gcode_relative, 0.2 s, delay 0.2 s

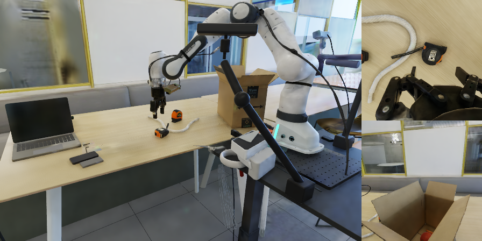R 501 428 111, -1 -1 -100, -64 77 -1, 84. Camera -585 926 496, 81 -48 -33, -51 -86 0

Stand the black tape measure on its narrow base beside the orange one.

G91 G1 X0.2 Y0.2 Z-5.8
